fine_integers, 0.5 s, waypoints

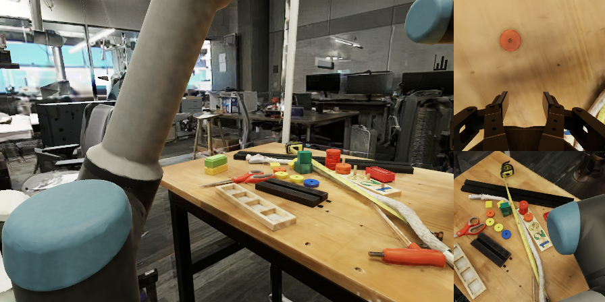R 624 -227 93, 0 0 -100, -93 36 0, 45. Camera -40 -308 244, 62 75 -23, 77 -64 -3
62447,-22720,9302,17823,-25840,-60,4504

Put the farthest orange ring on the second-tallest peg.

62267,-31219,4887,17818,-25848,-10,4495
